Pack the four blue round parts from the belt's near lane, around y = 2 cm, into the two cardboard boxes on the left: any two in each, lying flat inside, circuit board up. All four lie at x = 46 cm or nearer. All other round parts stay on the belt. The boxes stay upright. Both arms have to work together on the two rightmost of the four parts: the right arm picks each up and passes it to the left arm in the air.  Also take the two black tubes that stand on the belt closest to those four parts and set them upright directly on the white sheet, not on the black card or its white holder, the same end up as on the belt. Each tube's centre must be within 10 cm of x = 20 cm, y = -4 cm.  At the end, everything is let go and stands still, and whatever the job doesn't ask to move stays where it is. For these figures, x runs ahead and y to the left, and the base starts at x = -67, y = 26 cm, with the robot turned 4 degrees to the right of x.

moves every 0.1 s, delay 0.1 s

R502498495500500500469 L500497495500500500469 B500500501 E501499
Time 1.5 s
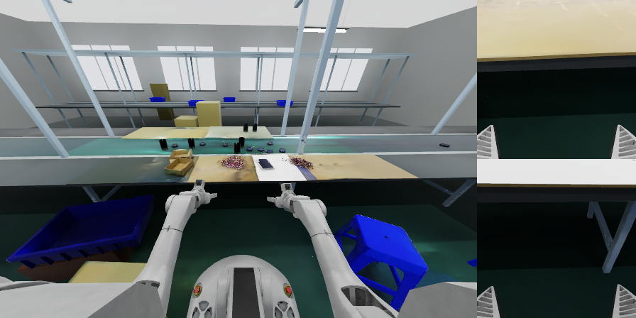C530 R566666407501566575600498501119e556604261 L450661409499564576600501500119e440604263 E500530

R503497490500500500468 L500493490500500500469
R504499485499500500486 L500493486500500500486
R506499484 L500494485
R506499485 L500495485
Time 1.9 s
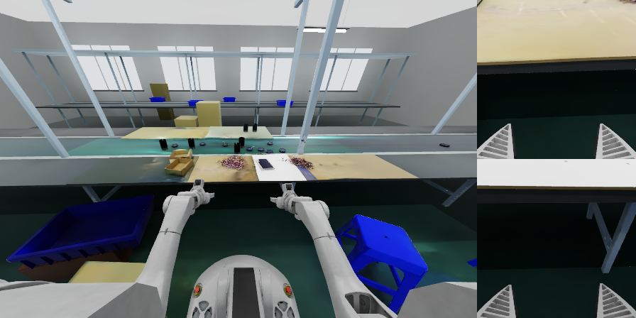C530 R567665404501566576600498501086e556605259 L450658407499564577600501500086e440604260 E500530

R505499485 L499496488
R505498484 L499496491
R505498484 L498495492
R505498484 L498494492
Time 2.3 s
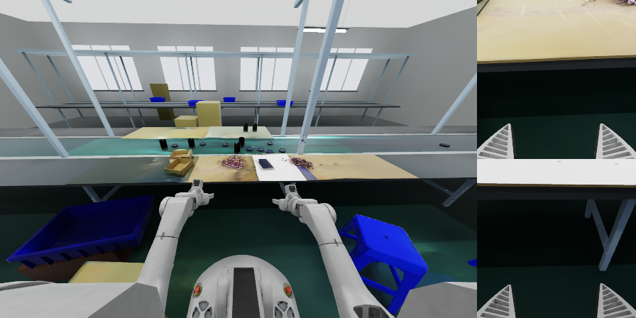C530 R569662399501566575600498501087e557606254 L450655403499564577600501500086e440605257 E500530

R505498484 L498494492
R506498484 L499494492
R506498483 L498494492
R504499487 L499497494
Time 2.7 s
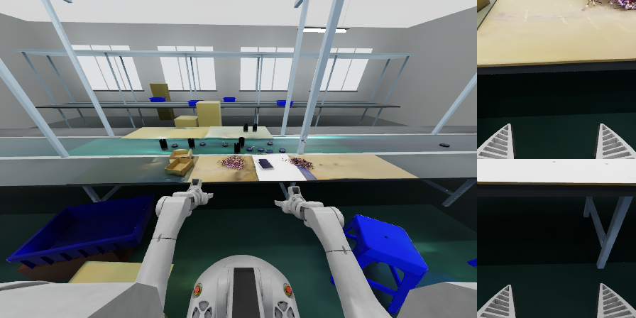C530 R571660394501566575600498501087e559607249 L449652400499564577600501500086e439605255 E500530

R511488477499497500500 L495486495502501500500
R519477466499494501500 L491473495504501499500
R526470462499492500500 L488467496505501499500
R525467464498491499500 L490467497504501500500
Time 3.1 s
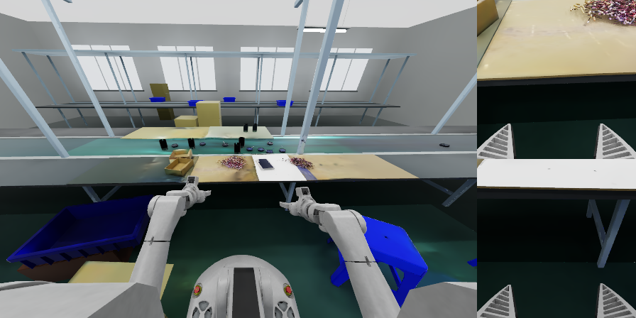C530 R576653384496566575600499506087e566607243 L447644399500560580600501499086e437605253 E500530

R526465467498491499500 L489468497504501500500
R525465468498491499500 L489467498504502499500
R525465468498491499500 L489467498504502499500
R525465468498491499500 L489466498505501500500
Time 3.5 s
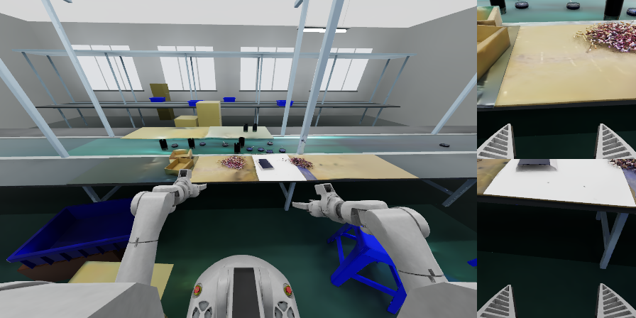C530 R587638372487567573598499518087e584604237 L442630398502556583600500498086e433604251 E500530

R525466468498491499500 L490464499505501500500
R523467468498490499500 L490466499505502500500
R522469470497491499500e545472484 L489465499505502500500
R520471473498492499500e540470484 L489464499505501500500
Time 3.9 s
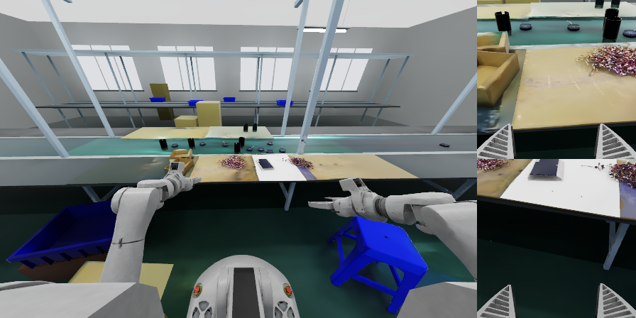C530 R597622360478568570595500531087e601597233 L437617397503550587600500496086e430603251 E500530

R512485484499495499500 L495478500
R502499493 L500492501
R498502498 L502499500
L502500500
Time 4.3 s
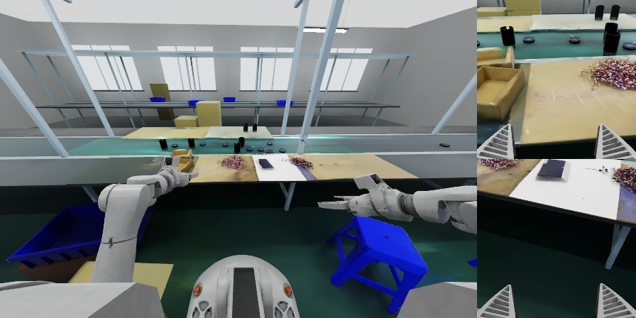C530 R601617355475569568593499536087e610590229 L435609397503546588600501496086e428603251 E500530

L502500500
L502500500
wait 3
B505500500
B510501500
B515501500
B519501500
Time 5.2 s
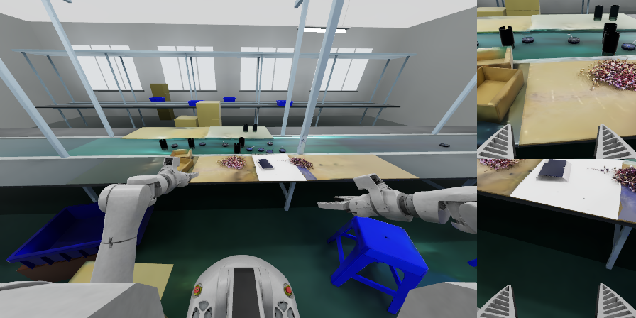C530 R601617355474569568593499536087e610590229 L435609398504546588600500496086e428603252 E500530

B521501500
B522501500
B522501500
B522501500
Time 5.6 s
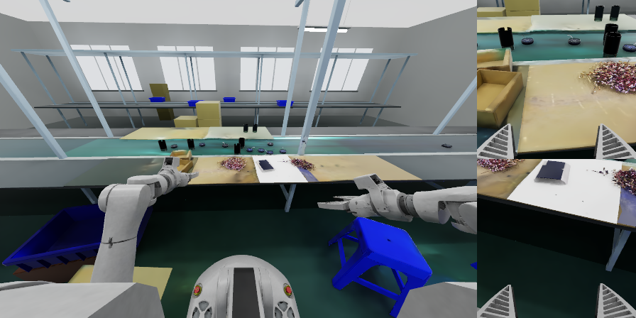C530 R604616355475569568594499535087e611590229 L438609400505546588600500495086e429602254 E500530

B523502500
B523502500
B523502500
B522502500
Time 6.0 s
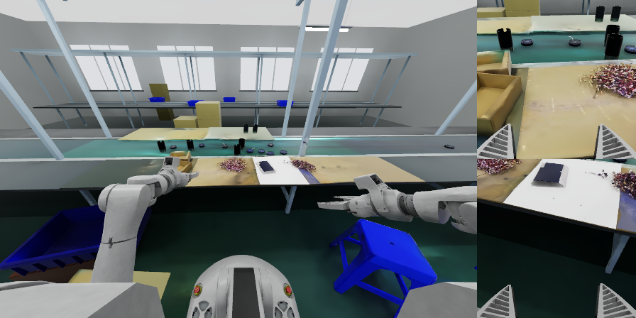C530 R599616353474569568593499536087e607590227 L433609396504546588600500495086e425602250 E500530

B522502500
B522502500
B522502500
B522503500
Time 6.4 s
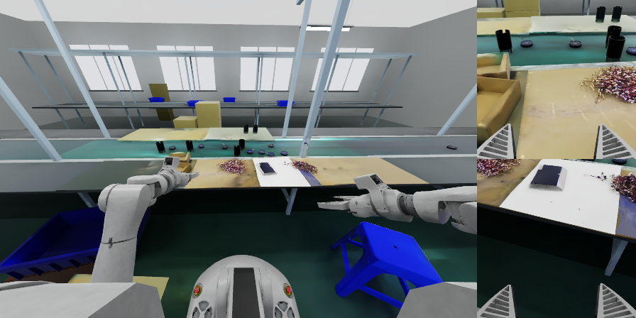C529 R599613359474569567593499537087e608586233 L433605401503546588600500496086e426599254 E500530

B522503500
B522503500
B522503500
B523502500
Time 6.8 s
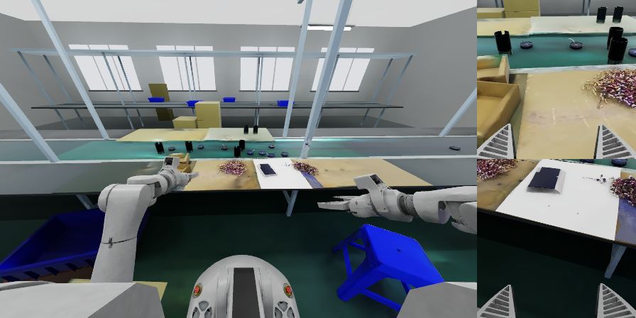C528 R597616360475569568594499535087e604590234 L431609405505546588600500494086e422602259 E500530

B523502500
B523502500
B522502500
B522503500
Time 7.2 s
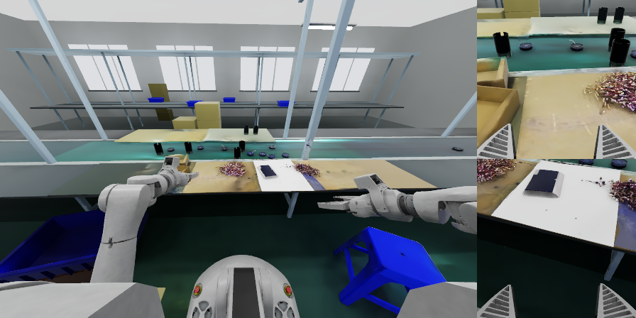C530 R597614357474569567593499537087e607587232 L431606399503546589600500496086e425600252 E500530

B522503500
B522503500
B522503500
B522502500
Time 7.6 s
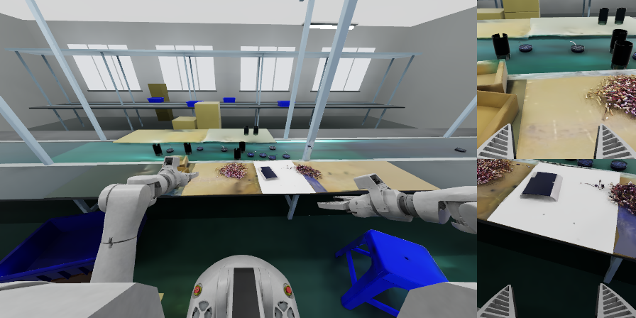C530 R599616358475569568593499536087e608590232 L434609402504546588600500495086e426602255 E500530

B522502500
B522502500
B522502500
B522503501
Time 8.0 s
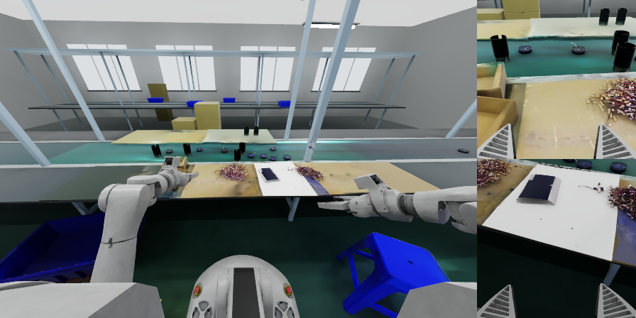C529 R599615357474569568593499536087e608589231 L434608400504546588600500495086e426601254 E500530

B523503500
B523503500
B523503500
B522502500
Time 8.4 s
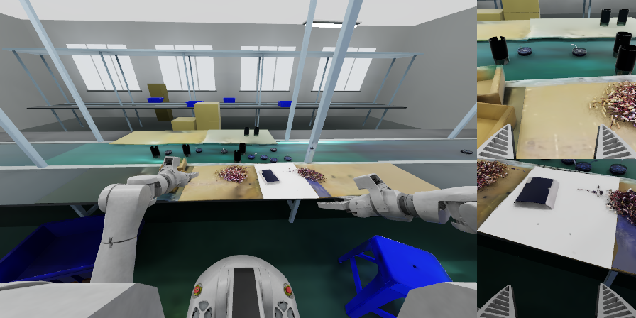C530 R600616357475569568593499535087e608590231 L434609401504546588600500495086e426602255 E500530

B522502500
B522502500
B522502500
B522502500
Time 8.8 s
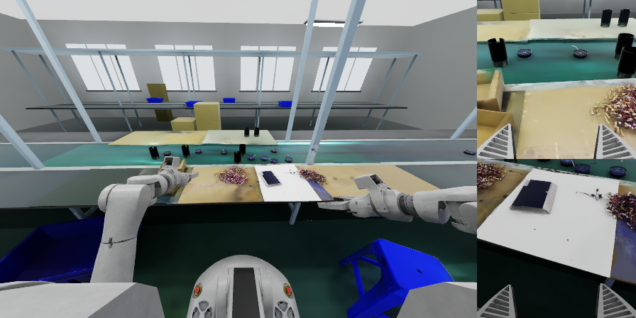C530 R602618360475569568593499536087e610592234 L436611403504546588600500495086e428604257 E500530

B522503500
B522503500
B522503500
B523503500
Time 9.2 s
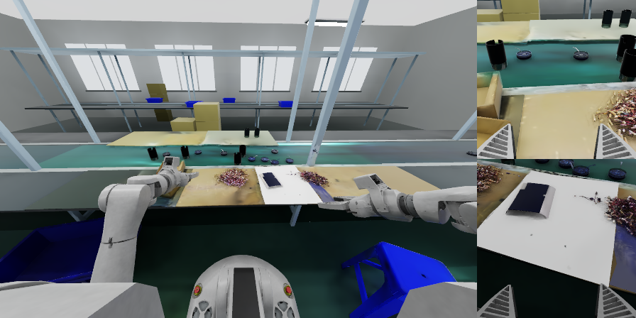C530 R597616356475569568594499535087e604589230 L432608401505546588600500494086e422602255 E500530

B523502500
B523502500
B522502500
B522502500
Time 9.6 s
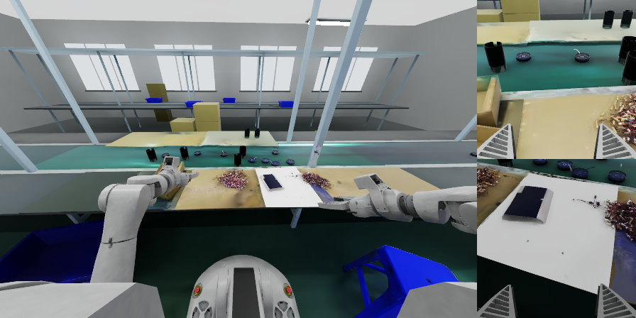C530 R599617355475569568593500536087e608590229 L434609399504546588600500495086e426603253 E500530

B522503500
B522503500
B522503500
B522503500
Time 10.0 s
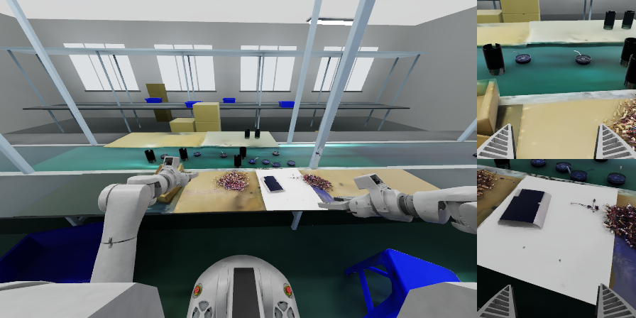C530 R599614352475569568593500536087e607588227 L433607396504546588600500495086e425600250 E500530

B522502500
B522502500
B523502500
B523502500
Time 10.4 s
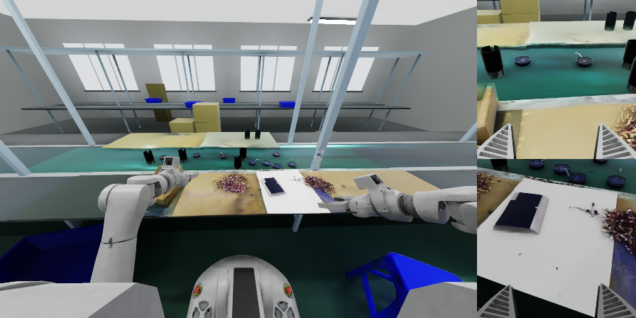C530 R597617357474569568593500536087e606590231 L431609399504546588600500496086e424602253 E500530

B523503500
B522503500
B522503500
B522503500
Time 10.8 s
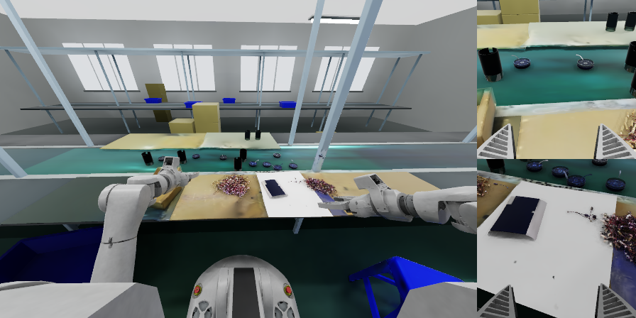C529 R597612355475569568594500535087e605585229 L432604400505546588600500494086e423598254 E500530

B522502500
B522502500
B522502500
B522502500
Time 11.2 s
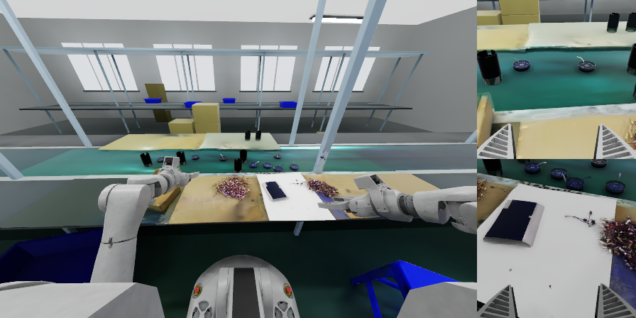C529 R598613357474569568593500536087e607587231 L433606400504546588600500495086e425599254 E500530

B522503500
B522503500
B523503500
B523503500
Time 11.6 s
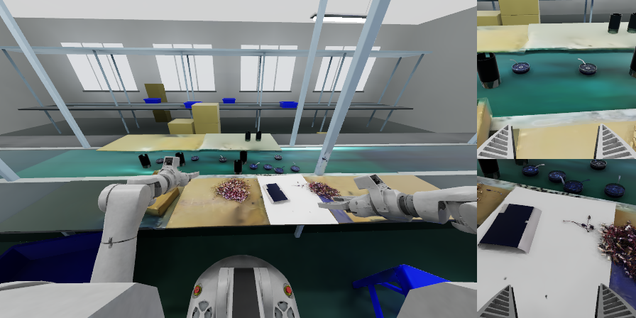C530 R599617355475569568594500535087e606590229 L433609400505546588600500494086e424603254 E500530

B523502500
B522502500
B522502500
B522502500
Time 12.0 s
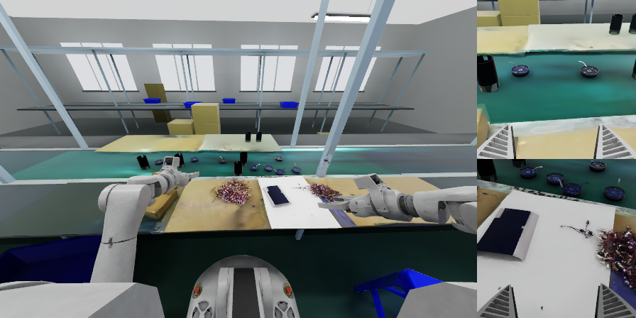C529 R602615359475569568594500535087e609588233 L436607403505546588600500495086e427600257 E500530

B522503500
B522503500
B522503500
B522503501
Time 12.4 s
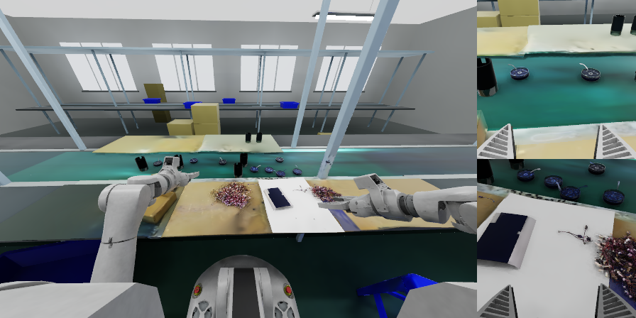C530 R597616354474569568593500536087e605590228 L431609397504546588600500495086e423602251 E500530

B522502500
B523502500
B523502500
B523502500
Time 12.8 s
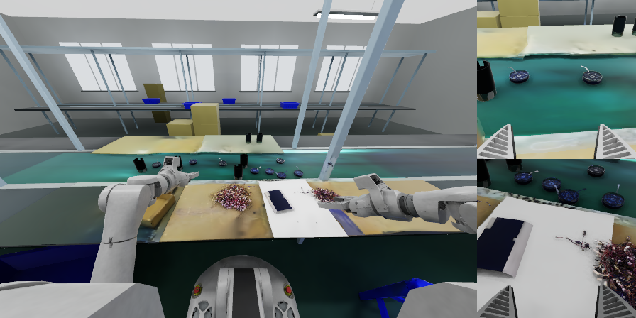C530 R598617356475569568594500535087e605591230 L432610401505546588600500495086e424603255 E500530

B523503500
B522503500
B522503500
B522503500
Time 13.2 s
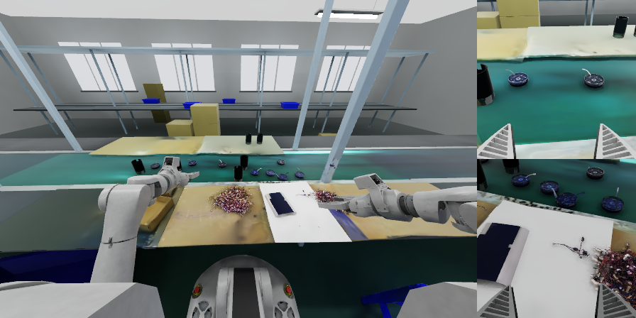C530 R600617356474569568593500536087e608590230 L434609399504546588600500496086e426603252 E500530

B522502500
B522502500
B522502500
B522502500
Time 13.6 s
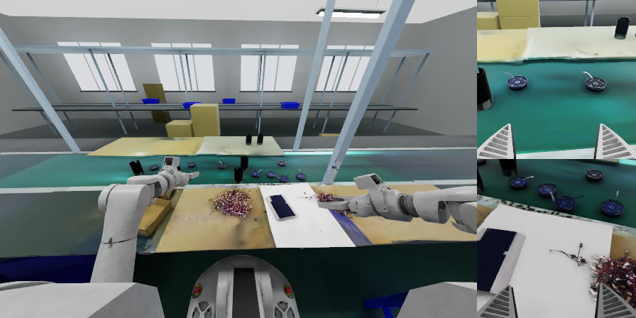C530 R599614353475569568593500536087e607588227 L434607397504546588600500495086e425600251 E500530

B522503500
B522503500
B522503500
B522503500
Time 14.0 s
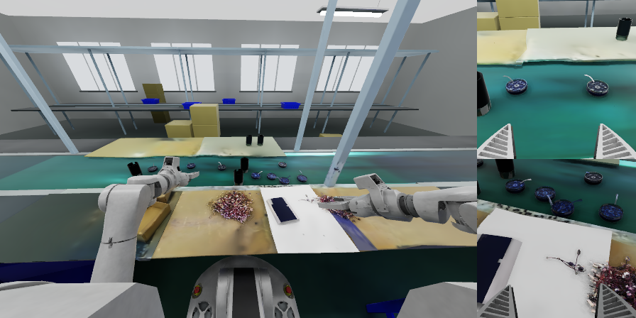C530 R600616357474569567593500536087e609590231 L434609399503546588600500496086e427602253 E500530

B523502500
B523502500
B523502500
B522502500
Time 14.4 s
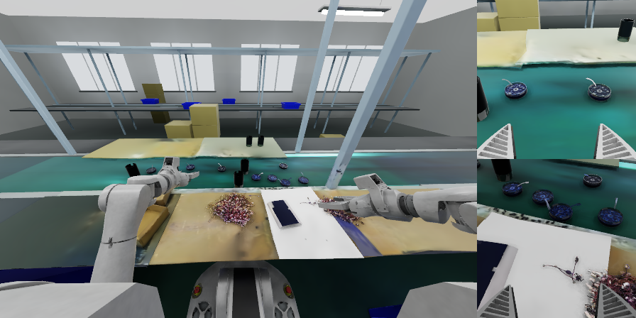C530 R599616355475569568594500535087e607590229 L434609400505546588600500494086e425602254 E500530

B522503500
B522503500
B522503500
B522503500
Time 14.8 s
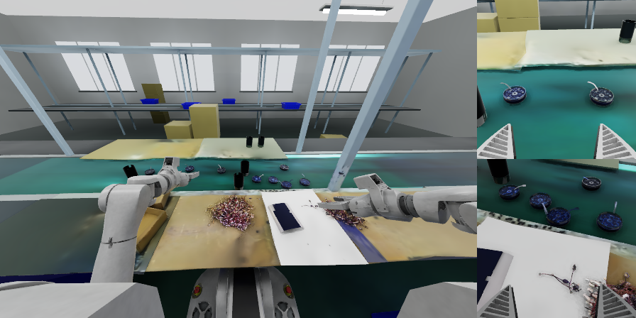C530 R601614354474569568593500536087e610588229 L435607397504546588600500496086e428600251 E500530

B522502500
B522502500
B522502500
B523502500
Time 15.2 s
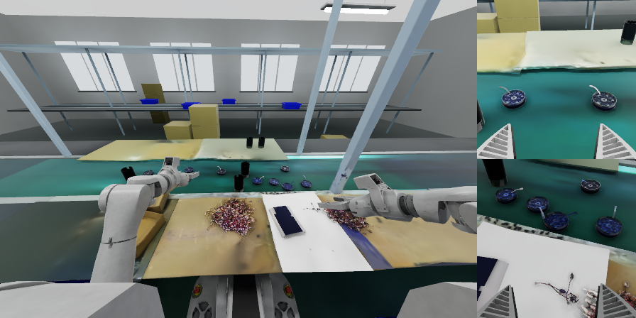C530 R599615356475569568594500535087e606589230 L433608400505546588600500495086e424601254 E500530

B523503500
B523503500
B522503500
B522503500
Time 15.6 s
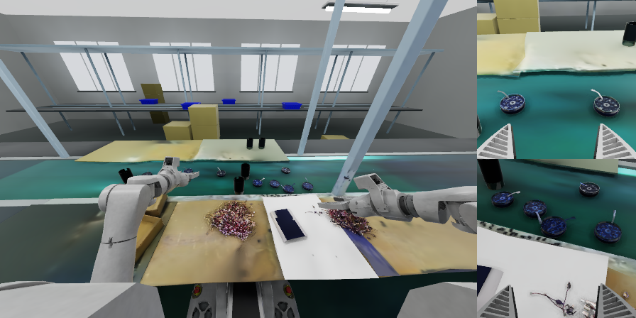C530 R597617356475569568594500535087e605591230 L432610400504546588600500495086e423603253 E500530

B522502500
B522502500
B522502500
B522502500
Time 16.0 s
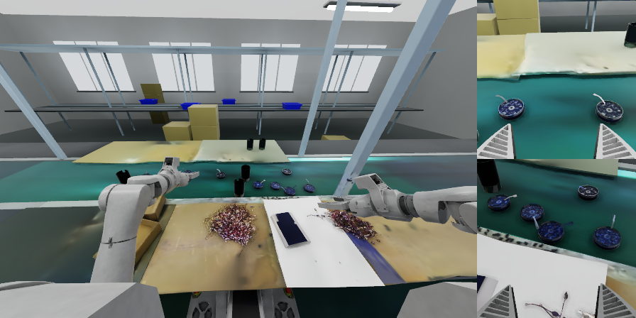C530 R599617357474569568593500536087e607590231 L433609401504546588600500495086e425603254 E500530

B522502500
B522503500
B522503500
B522503500
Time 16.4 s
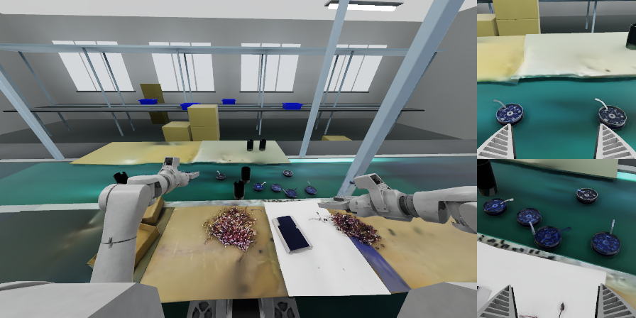C530 R601614358475569568594500535087e609588232 L436607402504546588600500495086e427600256 E500530

B523503500
B523502500
B523502500
B518502500
